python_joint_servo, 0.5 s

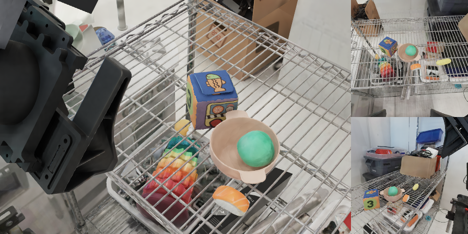R joints -1 72 72 -42 0 1, 335 -7 319, 74 -2 -68, -3 -100 -1, 73. Camera 235 -228 605, 47 47 -75, 71 -71 0
arm.servo_j([-0.018, 1.259, 1.249, -0.730, 0.005, 0.011])
arm.gripper.move(0.073)

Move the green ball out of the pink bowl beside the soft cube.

arm.servo_j([-0.022, 1.394, 1.228, -0.578, 0.001, 0.009])
